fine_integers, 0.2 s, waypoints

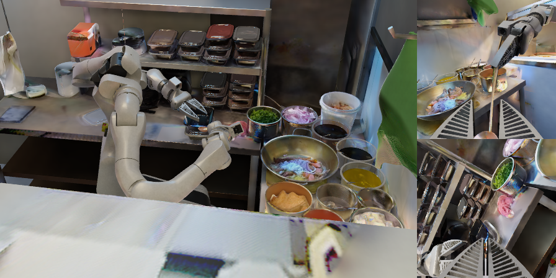R 355 -4 248, 19 90 -40, 33 -44 -84, 3. L 290 146 224, 58 -79 -19, -82 -56 -15, 38. Camera 105 -1482 1219, 11 82 -56, 99 -13 0
35529,-417,24839,-19920,-2159,-4065,346,28970,14566,22391,18027,-10940,16029,3802

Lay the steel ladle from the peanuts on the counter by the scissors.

35156,815,25964,-19825,-2513,-3990,0,28696,13971,22610,17909,-11182,15759,3954
